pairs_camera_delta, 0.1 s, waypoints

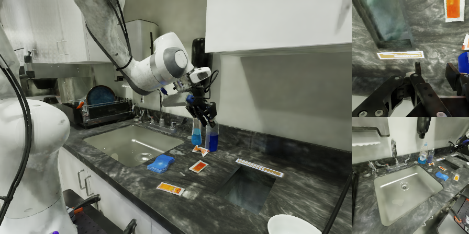R 125 26 665, 47 81 35, -57 -3 82, 40. Camera 404, 0 -96 -27

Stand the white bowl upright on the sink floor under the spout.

position x=+12 y=+23 z=-43 rotation rx=-0.3 ry=+0.0 rz=+0.1 grip=-1
